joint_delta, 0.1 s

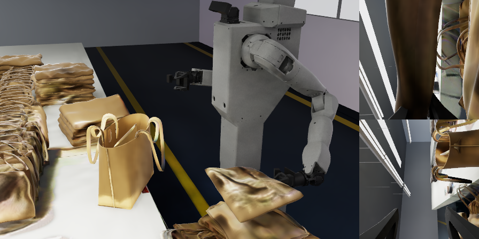R joints 50 -17 -23 148 -127 -38 -12, 299 -191 378, 75 66 4, 2 3 -100, 54. L joints -56 -4 41 -105 -86 -37 -43, 132 501 110, 100 1 1, 1 9 -100, 18. Camera 963 1703 909, -32 -88 -34, -94 34 0

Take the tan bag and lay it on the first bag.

R500500500500500500500501 L514516493559477509455482
